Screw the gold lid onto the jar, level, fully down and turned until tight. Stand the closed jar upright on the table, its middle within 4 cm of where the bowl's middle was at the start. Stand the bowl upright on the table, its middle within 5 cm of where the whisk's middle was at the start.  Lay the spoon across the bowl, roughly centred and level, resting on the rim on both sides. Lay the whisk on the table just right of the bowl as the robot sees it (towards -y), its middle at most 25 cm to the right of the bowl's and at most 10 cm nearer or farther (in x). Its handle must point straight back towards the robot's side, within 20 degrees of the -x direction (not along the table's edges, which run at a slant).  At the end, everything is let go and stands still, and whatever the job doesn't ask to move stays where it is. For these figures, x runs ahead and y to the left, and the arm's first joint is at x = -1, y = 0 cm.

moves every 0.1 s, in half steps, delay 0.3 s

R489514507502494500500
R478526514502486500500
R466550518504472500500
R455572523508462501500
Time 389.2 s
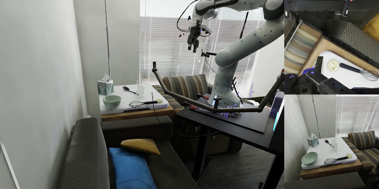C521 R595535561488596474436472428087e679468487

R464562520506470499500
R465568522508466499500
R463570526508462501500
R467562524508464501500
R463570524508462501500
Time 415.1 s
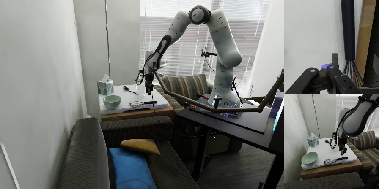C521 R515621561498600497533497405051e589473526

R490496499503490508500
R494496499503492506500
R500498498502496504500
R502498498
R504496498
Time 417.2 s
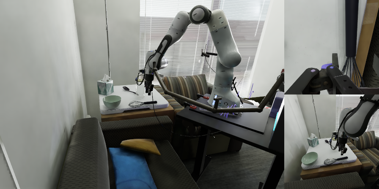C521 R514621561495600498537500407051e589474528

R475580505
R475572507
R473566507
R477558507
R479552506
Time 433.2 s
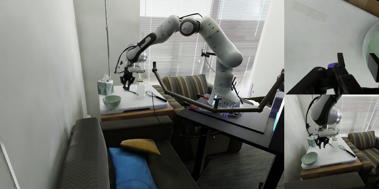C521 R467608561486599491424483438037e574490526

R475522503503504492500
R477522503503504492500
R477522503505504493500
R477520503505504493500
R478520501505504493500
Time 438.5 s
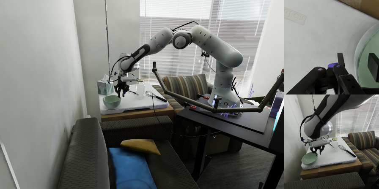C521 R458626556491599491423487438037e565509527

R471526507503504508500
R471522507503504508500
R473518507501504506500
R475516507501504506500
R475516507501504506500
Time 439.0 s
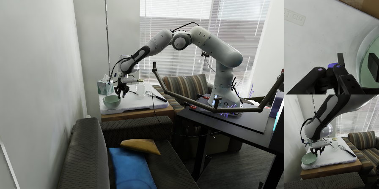C521 R458629556491599491423487438037e564510527

R477516505501504506500
R482512502500504504462
R488508501500504502462
R492500499500504500464
R496496500500502500474
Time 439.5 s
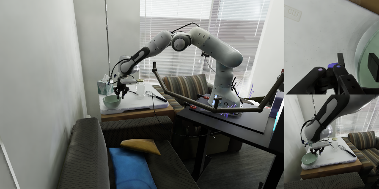C521 R455631556488599492423486438035e564512527

R500496500500500500483
R504496498500500500493
R506498499500500498494
R506498499500500498494
R506498499
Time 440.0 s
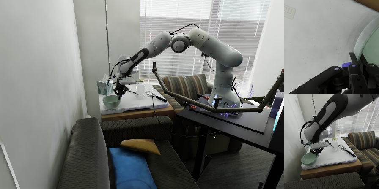C521 R454631556487599492422485439005e563514527

R506498499
R506498499
R506498499
R506498499
R506498499
R506498499
R506498499
R506498499
R504498498
R504496498
R502496498
R502496498
R502496498
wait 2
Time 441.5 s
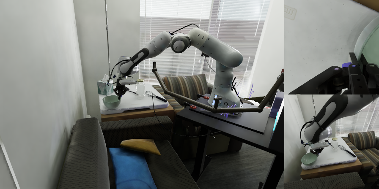C521 R454631556488599492422486439005e563514527

hold
hold
hold
hold
hold
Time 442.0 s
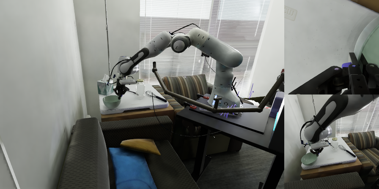C521 R454631556488599492422486439005e563513527

hold
R500484500
R500466500
R521450496500496500494
R543442493500492500494
R572456488500486500494
R592472484500480500494
R601486481502478502494
R605494482502476504494
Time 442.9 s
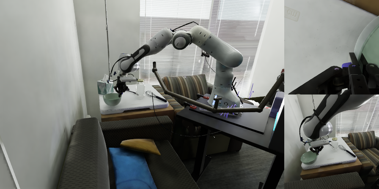C521 R458624555489599491422486439005e566506526

R605496482501476506494
R600494485499476506494
R597492499499476508494
R591488514499474508494
R582488523499476510494
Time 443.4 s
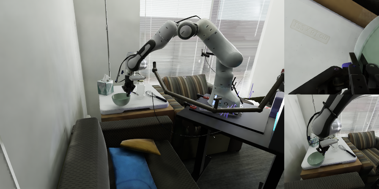C521 R477624553493599491430488430005e573492525

R572488540499476510494
R563488551499476510494
R554488560499476510494
R544490569501478510494
R538490577501478510494
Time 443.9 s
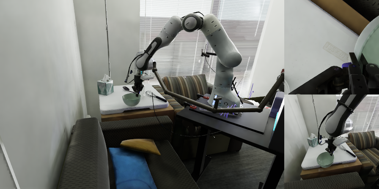C521 R497623559495599488441488420005e580483529

R533492580501478510494
R527498578501478510494
R520502573501480508494
R513504562501482508494
R501502542501484508494
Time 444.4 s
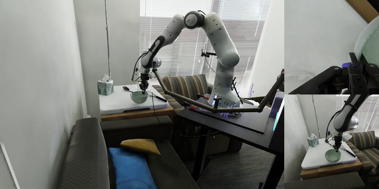C521 R507623571495599487449486415005e584480535

R489512527501488506494
R480522514501490506494
R477528511501492506494
R474532513501494506494
R474530517503494506494
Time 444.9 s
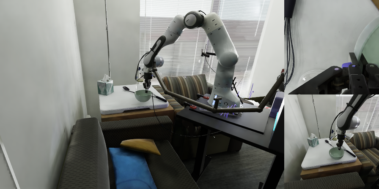C521 R512624578495599486455486412005e586480539

R472528519503496506494
R472528519503496508494
R472530519503496508494
R472530519503496508494
R471526521503496508494
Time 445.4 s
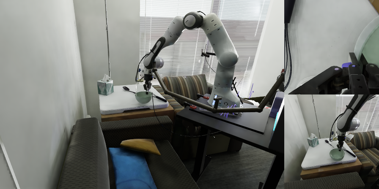C521 R513627577496599486455486412005e585481539

R469520521503496508494
R467516520503496510494
R465514520503496510494
R465512520503496510494
R467512520503496508494
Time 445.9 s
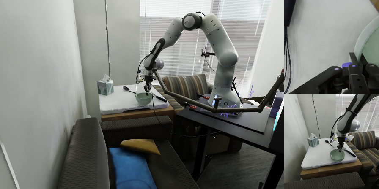C521 R513629577497599486455486412005e584482540

R472512517503498506494
R476510513
R485508506
R492504501
hold
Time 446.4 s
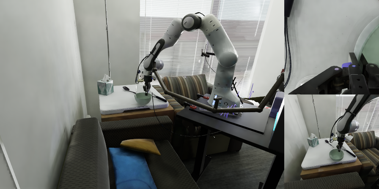C521 R510630579493599487457486411005e584484541

hold
R502496498
R504496498
R504496498
R504496498
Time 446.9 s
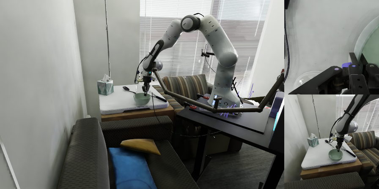C521 R509631579493599487457486411005e583485542

R504496498
R504496498
R504496498
R504496498
R504496498
R504496498
R504496498
R504496498
R504496498
R504496498
R504498498
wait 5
R500500500500500500524
